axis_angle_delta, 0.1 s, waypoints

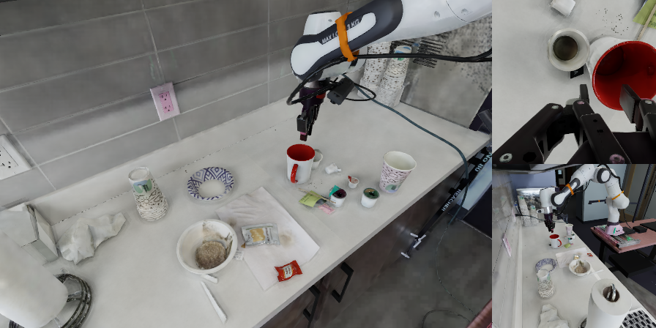R 677 11 151, -4 7 -100, -46 88 7, 37. Camera 163 513 648, 66 -36 -66, -52 -85 -6

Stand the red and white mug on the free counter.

position: 0.0 -0.2 -0.2; rotation: 0.67 0.52 -0.53 0.3; gripper: 3.6
